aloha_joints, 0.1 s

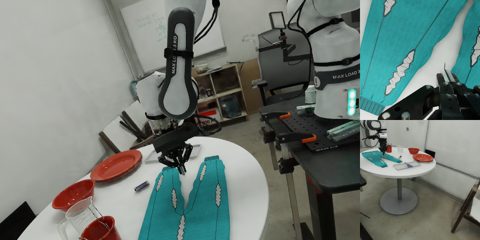R joints 19 35 -10 -126 12 159 67, 532 65 61, -2 -1 -100, 93 38 -2, 1. Camera 346 679 439, 21 -93 -30, -95 -11 -30
[0.331, 0.611, -0.182, -2.196, 0.208, 2.776, 1.173, 0.01]

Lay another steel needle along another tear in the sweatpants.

[0.418, 0.532, -0.196, -2.323, 0.260, 2.834, 1.330, 0.01]
